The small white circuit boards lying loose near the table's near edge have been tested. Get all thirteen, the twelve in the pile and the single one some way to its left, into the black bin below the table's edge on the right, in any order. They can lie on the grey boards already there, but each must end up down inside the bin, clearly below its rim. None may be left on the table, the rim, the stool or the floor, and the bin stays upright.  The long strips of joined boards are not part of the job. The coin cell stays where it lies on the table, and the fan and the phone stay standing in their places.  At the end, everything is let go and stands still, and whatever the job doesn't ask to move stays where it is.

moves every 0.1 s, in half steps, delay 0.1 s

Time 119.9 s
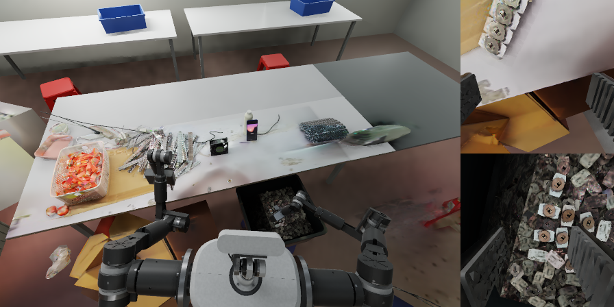C551 R571830392485595526586500550045e659755336 L410773407501600498600499493080e420768357

R403438517506496506500
R403438517507496508500
R404436519509496506500
R404438516508496505500
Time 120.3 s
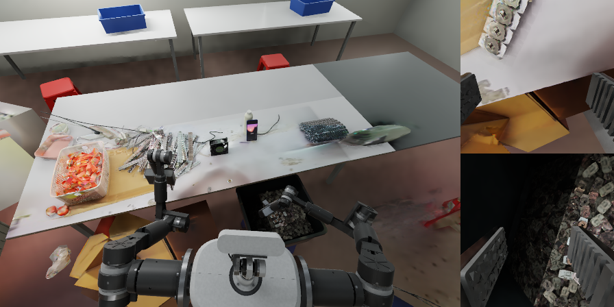C551 R551818395481593530585501552045e646755344 L410773407501600498600499493080e420768357

R404438516508498505500
R403438514508498505500
R404436519506496506500e426476540
R406436522506496506500e425472538
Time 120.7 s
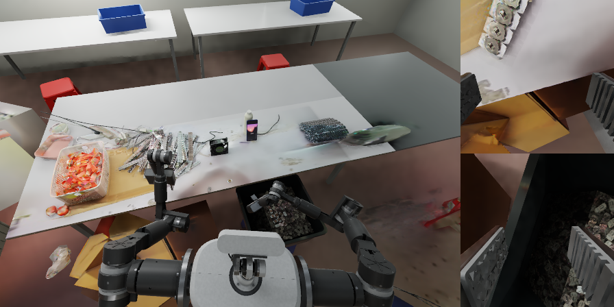C551 R532805399477591535585501553045e631752352 L410773407501600498600499493080e420768357

R415434537508496505500
R421434548507496503500
R434436561507498503500
R440438571505498504500
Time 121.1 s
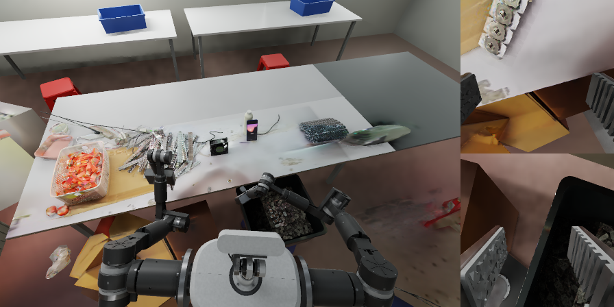C551 R516792408474589538583500555045e617745359 L410773407501600498600499493080e420768357

R448438576505498504500
R455442576
R463452562504500502500
R468460547
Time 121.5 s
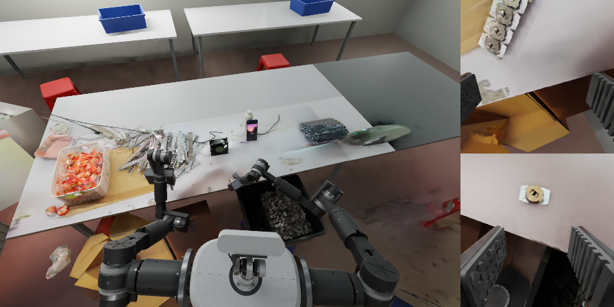C551 R507781424472587541583500556045e606738363 L410773407501600498600499493080e420768357

R484478524
R494492506
hold
hold
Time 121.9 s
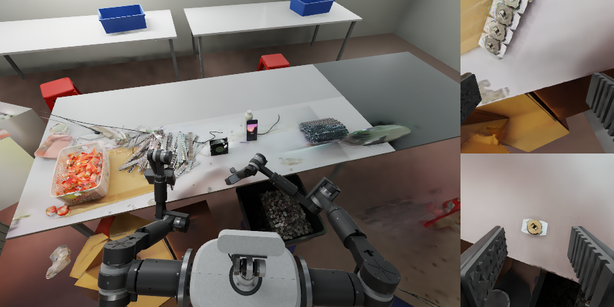C551 R505778427472587541583500556045e602735364 L410773407501600498600499493080e420768357

R496510505500500500495
R489520509500500500495
R487524510500500500490
R486524508500500500490
R487522510500500500490
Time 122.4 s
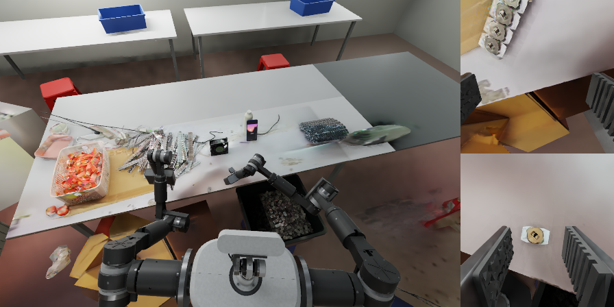C551 R503782430472586541583500556033e600736363 L410773407501600498600499493080e420768357

R487522510500498500493
R486524508
R490518506
R496516500
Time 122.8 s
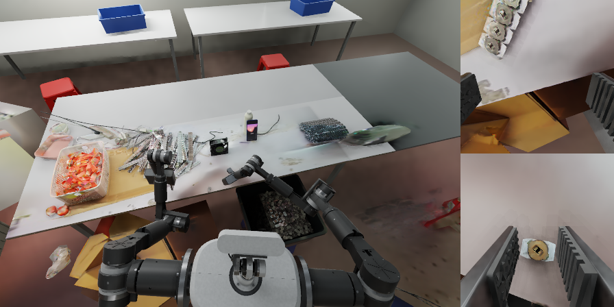C551 R500786432471586541583500556027e597737363 L410773407501600498600499493080e420768357

R500520500
R502518499
R502512499
R500506500500500500495
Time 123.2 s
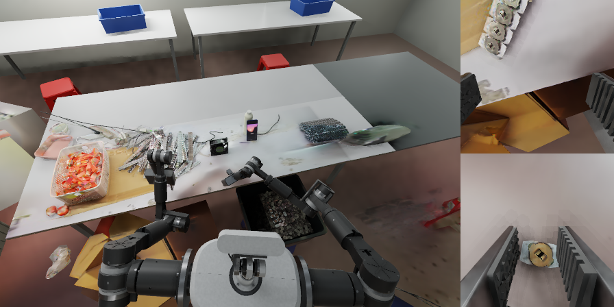C551 R500789432471586541582500557027e597738362 L410773407501600498600499493080e420768357

R500502500500500500495
R500502500500500500490
R500500500500500500490
R500500500500500500491
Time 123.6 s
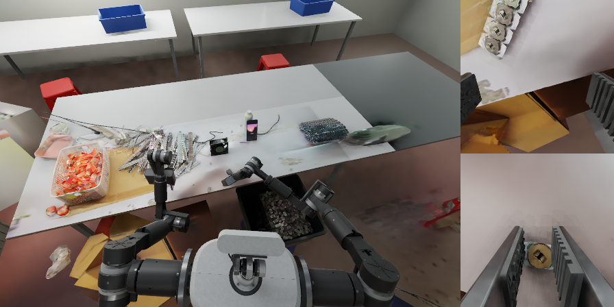C551 R500789432471586542582501557016e597738362 L410773407501600498600499493080e420768357

R500502500500500500492
R500500500500500500493
R500500500500500500495
R500500500500500500495
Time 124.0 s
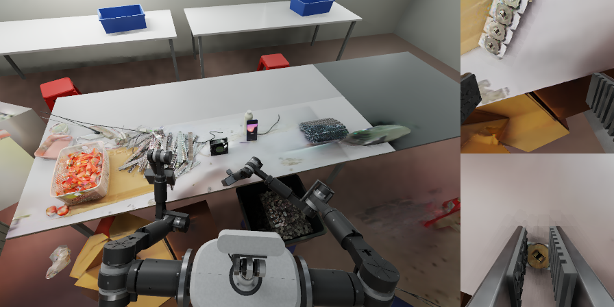C551 R500789432471586542582501557015e597738362 L410773407501600498600499493080e420768357

R499490498500500500505
R500480500
R512470500
R524460502
